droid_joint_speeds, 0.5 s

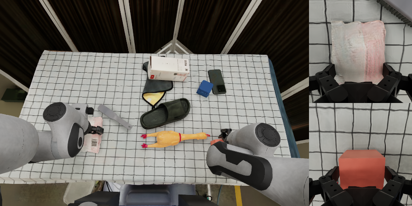R joints -10 0 -4 -169 0 169 29, 317 -328 47, 0 0 -100, -100 -5 0, 85. L joints 6 12 1 -160 -2 172 -37, 365 296 14, 0 0 -100, 2 -100 0, 85. Camera 216 -13 835, 36 0 -93, 4 -100 1

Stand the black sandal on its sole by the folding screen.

[-0.02, -0.66, -0.01, -0.02, -0.09, -0.65, 0.06, 0.01, -0.29, -0.38, -0.09, 0.10, 0.21, -0.46, -0.07, 0.53]
